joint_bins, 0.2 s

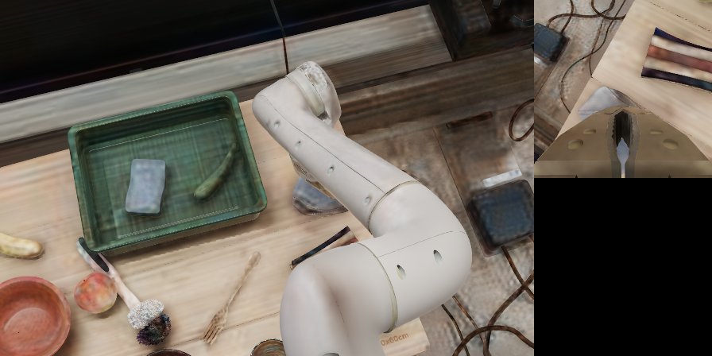R joints 2 61 12 51 -22 84 -13, 644 -313 90, -23 -26 -94, -51 85 -11, 8. Camera 209 -48 1226, 40 -12 -91, -29 -96 0

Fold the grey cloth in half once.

119 120 135 152 132 94 147 0
